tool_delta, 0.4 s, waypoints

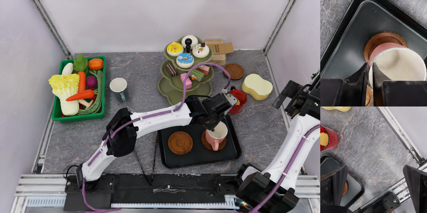R 435 687 367, 39 75 53, 80 1 -60, 92. L 177 831 398, 44 82 37, 65 0 -76, 6. Camera 940, -4 86 50, 100 5 0

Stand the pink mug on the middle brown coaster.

R500500500500500500501 L503500500499502500494
